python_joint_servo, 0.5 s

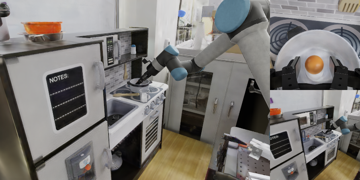R joints -207 -51 94 -169 -66 -29, 791 -142 55, 66 12 -74, 18 -98 0, 46. Camera 232 745 440, 51 -77 -39, -83 -56 0
arm.servo_j([-3.614, -0.882, 1.635, -2.946, -1.155, -0.512])
arm.gripper.move(0.046)

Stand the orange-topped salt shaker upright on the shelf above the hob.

arm.servo_j([-3.610, -0.880, 1.631, -2.945, -1.156, -0.509])
arm.gripper.move(0.006)
